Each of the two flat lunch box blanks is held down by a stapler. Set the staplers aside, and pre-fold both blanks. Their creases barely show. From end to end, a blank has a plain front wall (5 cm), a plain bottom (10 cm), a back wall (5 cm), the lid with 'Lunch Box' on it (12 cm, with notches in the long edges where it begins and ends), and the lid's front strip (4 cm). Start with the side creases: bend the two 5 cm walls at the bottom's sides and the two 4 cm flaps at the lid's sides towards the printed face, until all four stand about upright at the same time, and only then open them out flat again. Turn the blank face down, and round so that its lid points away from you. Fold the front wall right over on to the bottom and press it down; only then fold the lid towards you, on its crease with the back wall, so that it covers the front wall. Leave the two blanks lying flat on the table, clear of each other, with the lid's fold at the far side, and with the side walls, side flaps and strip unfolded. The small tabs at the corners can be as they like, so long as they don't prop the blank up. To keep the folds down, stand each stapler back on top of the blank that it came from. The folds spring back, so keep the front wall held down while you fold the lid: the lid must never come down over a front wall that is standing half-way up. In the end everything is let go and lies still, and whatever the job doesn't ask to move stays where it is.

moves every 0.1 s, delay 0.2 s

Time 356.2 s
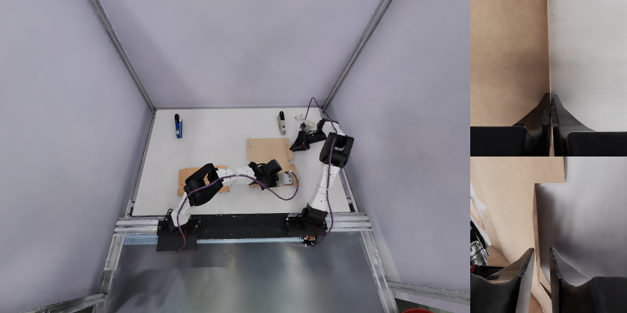C561 R582734393422562511562579499017 L547735336554583508502509400002

R499498501 L502493485492503499499
R499498501 L502494488495503500499
R500498501 L503493490497502499499
L503493491497502499499
L503493493
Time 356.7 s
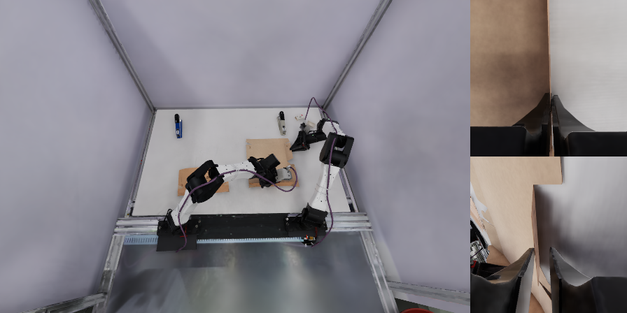C561 R582734393422561511562579499017 L546735335555583495502492400002

L503493495
L504493498
L504493500
L505494501502501498499
L505494502503501498499
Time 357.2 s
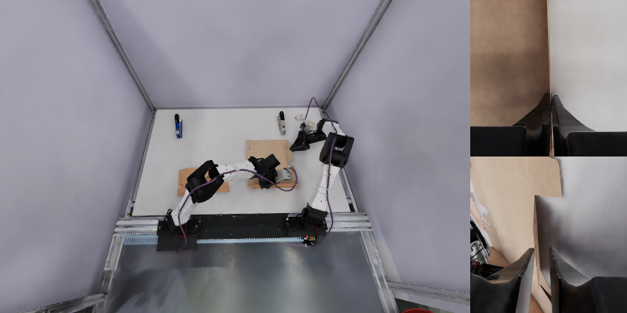C561 R582734393422561511561579499017 L546735333554583491501488401002

L505494503503500498499
L504494504503500498499
L504494505503500498499
L503494506503499498499
L503495506502499498499
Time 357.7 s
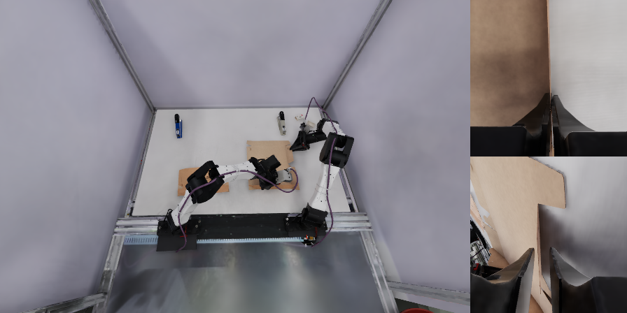C561 R582734393422561511561579499017 L546735332554584490500488401002

L502496505
L502496505
L502496505
L502496505
L502496504
L502496502
L502497501
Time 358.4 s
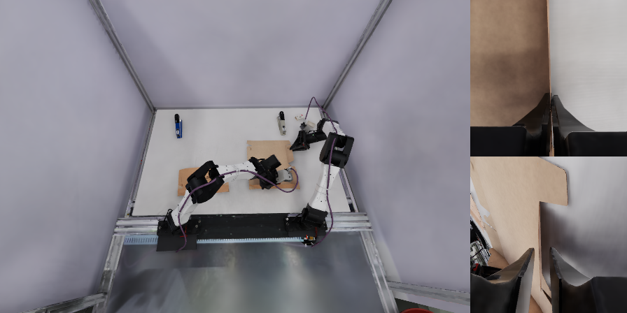C561 R582734393422561512561579499017 L546734332554583491500489401002

L501497500
L500497501
L500498500
L500498500
R498502500500500500482 L500498499
R497504501500499500482 L500498500
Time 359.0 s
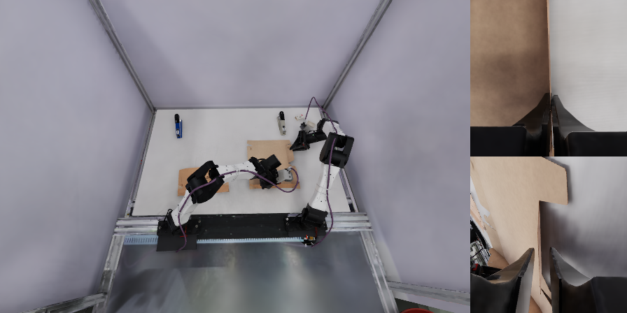C561 R582734393422561512561579499017 L547734333555583492501490401002

R497504501500499500490 L500496500501500499520
R498505501 L499494502502499499520
R498505501 L499490504504500500533
R498506501 L498489505504499501517
R498506501 L496491505504500502511
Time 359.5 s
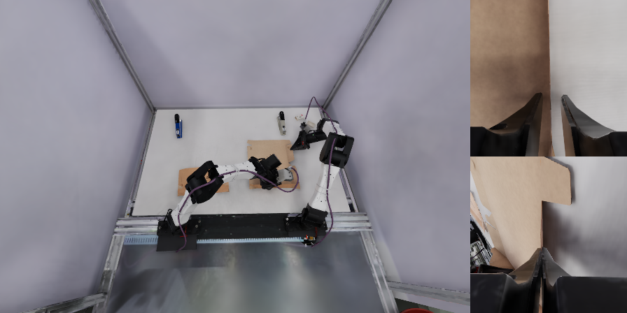C561 R581733393421561512561579499001 L547732333556582493501491400022

R498506501 L495495504503500502500
R498506500 L493497503502500503512
R498506500 L493497503502500503512
R498506500 L493497503502500504509
R499506500 L494495504503501504500
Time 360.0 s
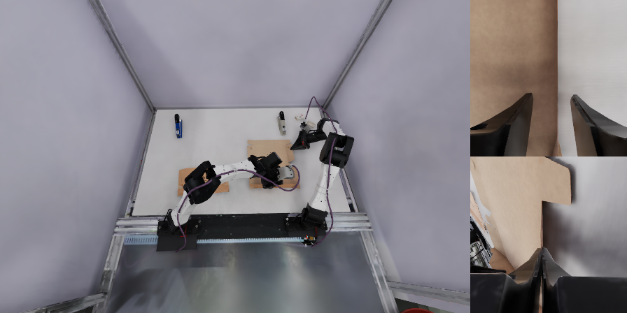C561 R581733393421561512561579499002 L548728336558581497501495400043

R500506500 L494495503503501504500
R501506499 L493498502502501503500
R501506499 L492502500501500504500
R501505499 L492504499500500504500
R501505499 L492505497499500504500
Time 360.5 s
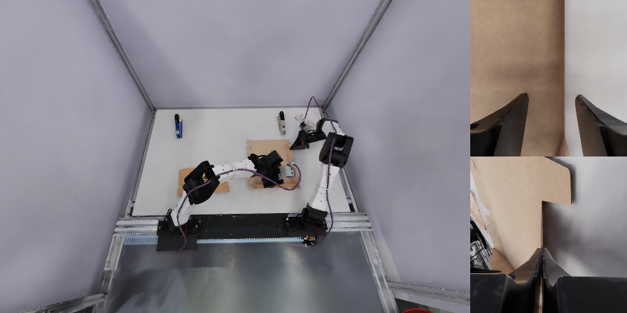C561 R581733393421561512561579500002 L549725337558581500501499400048

R501504499 L492505498499500504500
R501504499 L493505498499500503500
R501503498 L495504498
R501503498 L497503498
R501503498 L498502498
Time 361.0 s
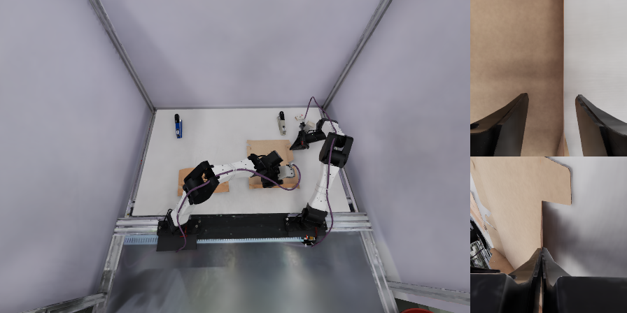C561 R581733393421561512561579500001 L547726337556583500501499400048

R501503498 L498502499
R501503498 L499502499
R501503498 L499502499
R501503498 L499502499
R501503498
R501503498
R501503498
